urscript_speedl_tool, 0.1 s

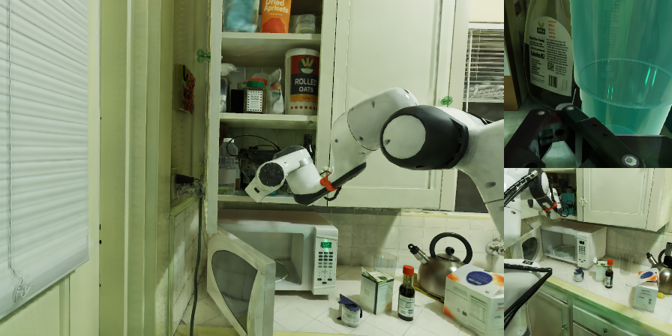R 67 104 1068, 3 14 99, 100 0 -3, 72. Camera 516, 0 5 100, 100 -4 0

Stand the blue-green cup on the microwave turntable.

speedl(in_tool([0.000, 0.000, 0.000, 0.00, 0.00, 0.00]), a=5)
rq_move(116)
